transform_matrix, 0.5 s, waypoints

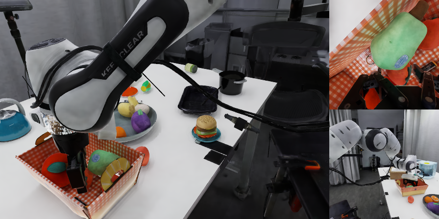R 733 17 24, 1 1 -100, -39 92 0, 70. Camera 464 398 458, 12 -86 -49, -99 -13 -3
matrix: -0.921 -0.390 0.007 0.733 -0.390 0.921 0.007 0.017 -0.009 0.004 -1.000 0.024; gripper: 0.070

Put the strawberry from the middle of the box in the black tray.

matrix: -0.921 -0.389 0.005 0.732 -0.389 0.921 0.006 0.018 -0.007 0.004 -1.000 0.026; gripper: 0.066
